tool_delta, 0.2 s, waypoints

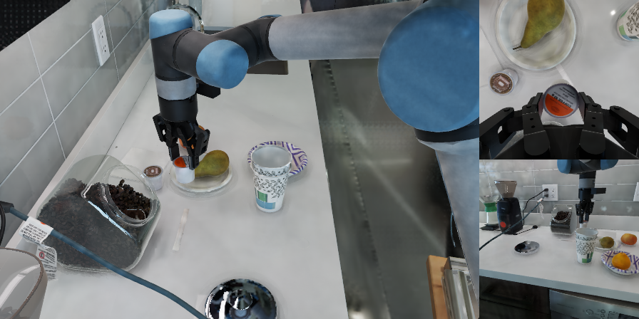R -119 532 748, 1 100 -1, 81 -1 -58, 44. Camera 666, 0 58 81, 100 0 0

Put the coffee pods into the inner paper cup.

R518525449500500490460
